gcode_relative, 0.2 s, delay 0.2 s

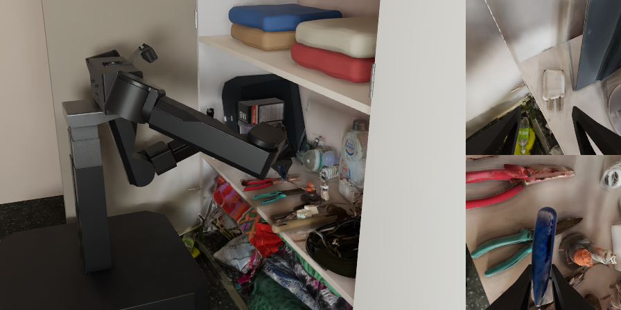R 518 -95 107, 34 30 -89, 92 -29 25, 21. L 418 329 89, 39 66 -65, 87 -50 1, 58. Camera -297 -1645 802, 36 87 -34, 93 -38 0

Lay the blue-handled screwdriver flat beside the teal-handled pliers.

T1 G91 G1 X-2.4 Y12.0 Z-2.8 A-1.2 B-1.0 C8.1 S0.0
T2 G91 G1 X0.0 Y0.0 Z0.0 A0.0 B0.0 C0.0 S58.7
